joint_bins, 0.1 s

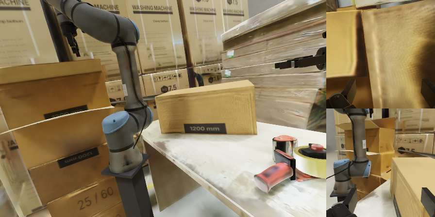R joints -26 -55 -140 -165 252 -181, 215 -152 323, 13 99 0, 99 -13 0, 87. L joints -9 -88 -52 -132 88 128, 199 829 587, 3 -2 -100, -74 -67 -1, 88. Camera -464 44 353, 90 39 -20, 36 -91 -18

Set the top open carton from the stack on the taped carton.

128 128 128 128 128 128 253 134 125 129 131 129 129 255
